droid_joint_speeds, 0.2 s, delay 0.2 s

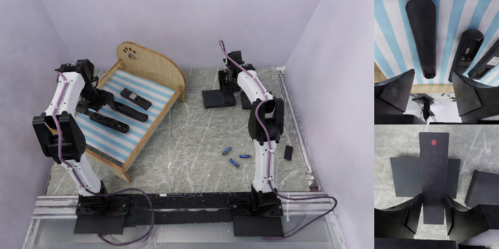R joints 10 130 114 -43 1 2, 526 -215 91, 50 7 -86, 14 -99 0, 41. L joints 7 107 98 -79 0 -61, 344 311 157, 5 -1 -100, 92 -39 5, 70. Camera -168 -15 958, 50 -1 -86, 1 -100 2

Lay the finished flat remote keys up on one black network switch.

[0.01, 0.00, 0.01, -0.01, 0.00, 0.00, 1.00, -0.01, -0.01, 0.00, 0.02, -0.01, 0.00, 0.19]
